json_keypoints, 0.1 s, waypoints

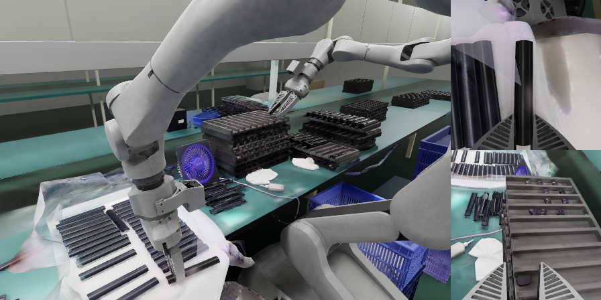R 617 -83 227, 17 69 -71, 99 -12 11, 38. L 336 560 16, -2 -15 -99, -99 14 0, 19. Camera -94 782 490, 71 -60 -36, -64 -77 0
{"right": {"points": [596.8, -165.3, 311.7, 588.3, -79.2, 223.7, 645.4, -86.4, 230.1]}, "left": {"points": [338.3, 578.0, 134.6, 316.4, 563.2, 16.0, 354.7, 557.7, 15.9]}}

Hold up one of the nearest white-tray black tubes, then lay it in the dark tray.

{"right": {"points": [598.3, -167.0, 313.4, 591.2, -80.4, 225.6, 649.1, -88.4, 232.8]}, "left": {"points": [338.6, 578.2, 135.1, 319.9, 563.0, 16.4, 352.1, 558.4, 16.4]}}
